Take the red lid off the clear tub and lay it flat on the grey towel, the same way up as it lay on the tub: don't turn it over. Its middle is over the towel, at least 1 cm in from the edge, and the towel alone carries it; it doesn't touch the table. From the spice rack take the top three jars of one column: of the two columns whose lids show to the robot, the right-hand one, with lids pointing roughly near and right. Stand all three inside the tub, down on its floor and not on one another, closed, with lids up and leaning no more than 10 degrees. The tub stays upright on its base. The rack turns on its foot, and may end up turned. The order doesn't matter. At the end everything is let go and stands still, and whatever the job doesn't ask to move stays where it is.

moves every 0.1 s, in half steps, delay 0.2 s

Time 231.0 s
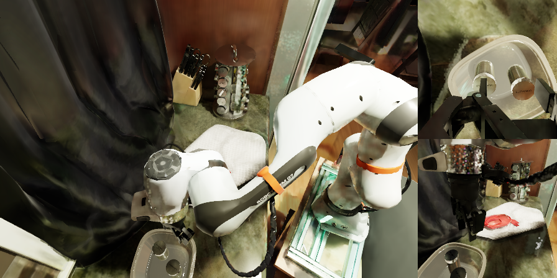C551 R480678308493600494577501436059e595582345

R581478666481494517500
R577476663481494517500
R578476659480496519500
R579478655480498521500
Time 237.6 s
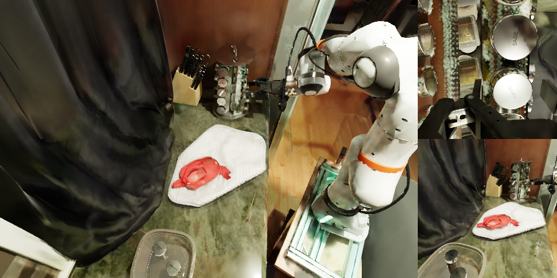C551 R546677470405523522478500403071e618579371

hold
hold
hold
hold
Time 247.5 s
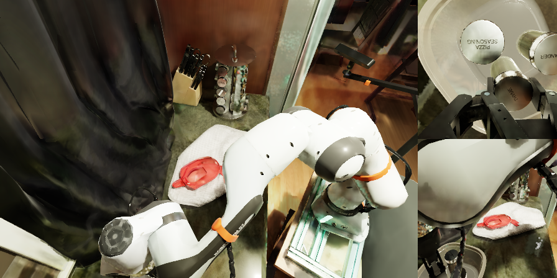C551 R464702285502600501578499438044e566606336

R495506505
R499504504
hold
R502496500
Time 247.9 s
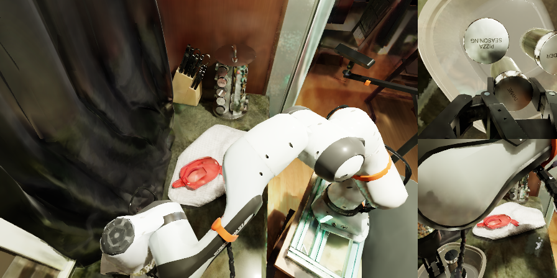C551 R463703285500600501578500437044e566606336

R502494500
R502496500
R502496500
hold
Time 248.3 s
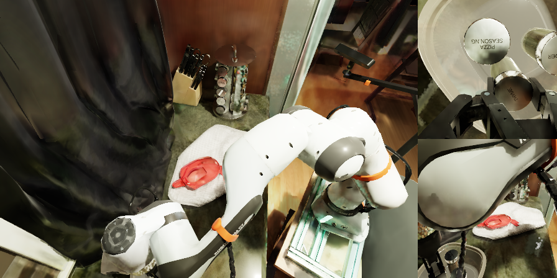C551 R463703285499600501578501437044e566606336

hold
hold
hold
R500500498500500500515
R500500498500500500515
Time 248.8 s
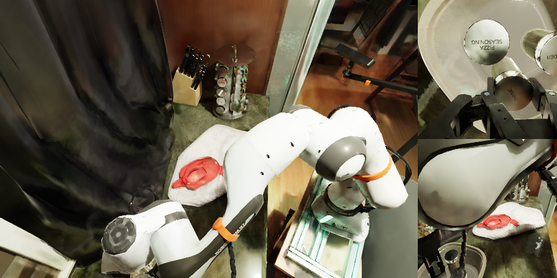C551 R463703285499600501578501437044e567606336

R500498500500500500515
R500498500500500500508
R500486500
R502476500
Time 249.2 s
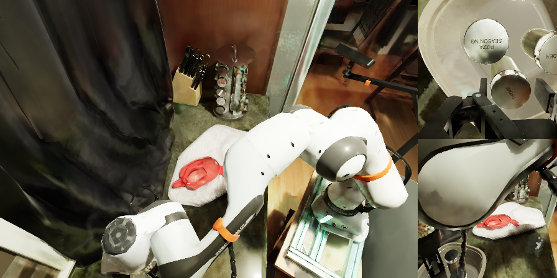C551 R463702285499600501578501437059e567605336

R504438501
R506404503
R519370516
R530348524
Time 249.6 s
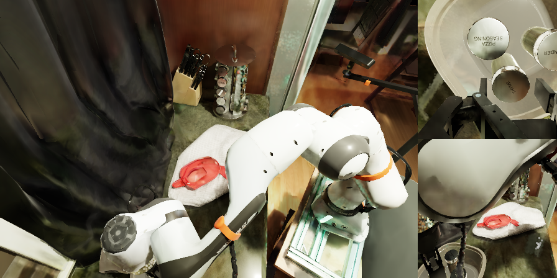C551 R462700285498600501578502437059e568604336

R540362534497498493500
R547384541495496493500
R542424536495496493500
R537458529496494491500
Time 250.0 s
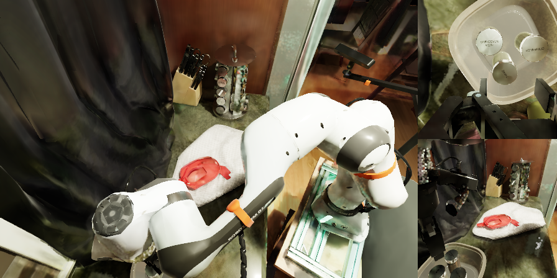C551 R465677289496600503576505436059e575597337

R530486516496494491500
R522502504494494491500
R516508499493494493500
R513506496493494493500
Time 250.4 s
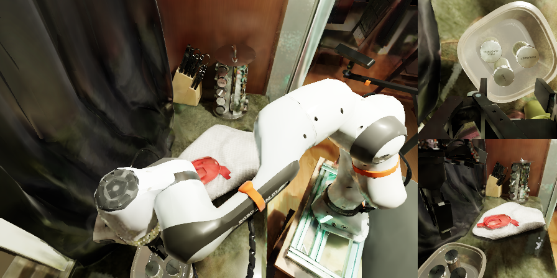C551 R468668294496600503576505435059e580592339

R511504496495494493500
R511502496495494495500
R509500498495494495500
R506500499497496495500
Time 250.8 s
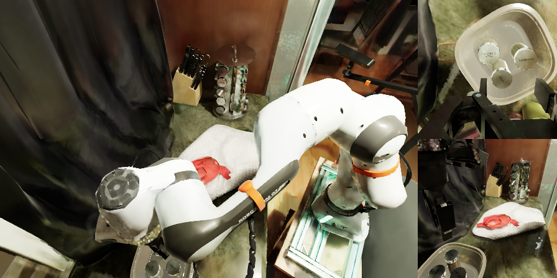C551 R469669294498600503576503436059e580592339

R504500499
hold
hold
hold
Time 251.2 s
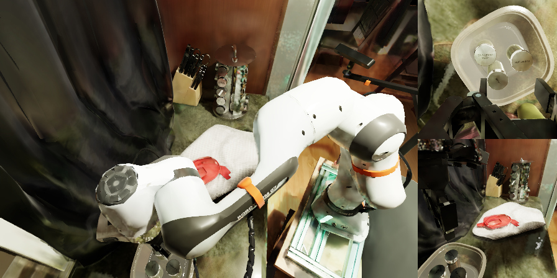C551 R470669294500600501578501437059e580592340

hold
R496500501
R496500501
R496500501
R496500501
R496500501
R496500501
R496500499
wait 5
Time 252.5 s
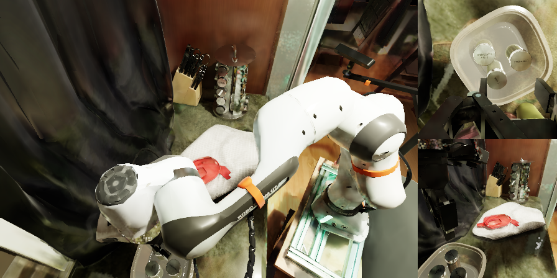C551 R470669294500600501578501437059e580592340

hold
hold
hold
hold
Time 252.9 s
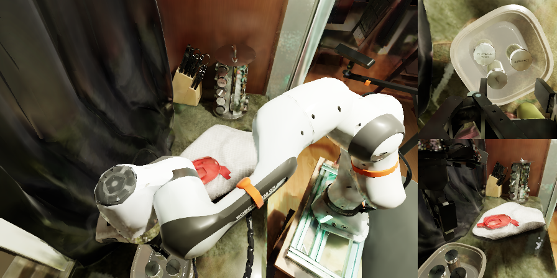C551 R470669294500600500578500437059e579592340

done
